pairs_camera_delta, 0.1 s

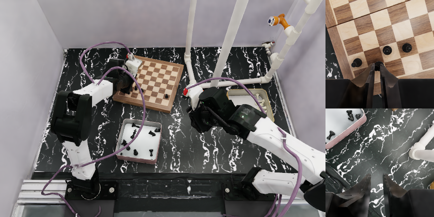R 116 47 855, -47 -4 88, 69 -63 34, 19. L -154 -103 1104, 30 -18 93, 85 50 -17, 8. Camera 969, -1 -51 -86

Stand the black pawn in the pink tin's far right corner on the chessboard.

R: position x=+5 y=+7 z=-18 rotation rx=-2.1 ry=-0.6 rz=-3.1 | L: position x=-6 y=-12 z=+6 rotation rx=+2.9 ry=-0.6 rz=-1.4 grip=-8
